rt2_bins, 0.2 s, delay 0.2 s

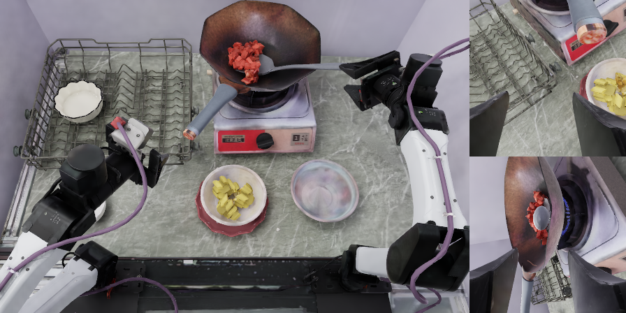R 399 -273 305, 89 22 -41, -31 -38 -87, 53. L 224 174 261, 83 -50 -25, -54 -84 -10, 69. Camera -179 23 956, 48 -4 -87, -1 -100 4

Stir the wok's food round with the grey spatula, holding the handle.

0 128 128 128 128 128 128 101 129 109 146 116 117 130 55
